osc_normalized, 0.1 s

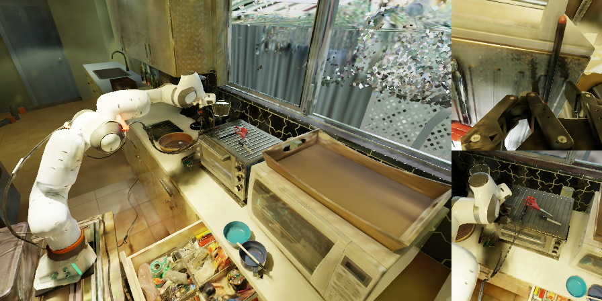R 749 248 270, 31 9 -95, -29 96 0, 40. Camera 301 -810 822, 40 76 -52, 89 -46 0

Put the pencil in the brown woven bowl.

[0.003, 0.001, -0.005, -0.001, 0.001, -0.008, 0.09]
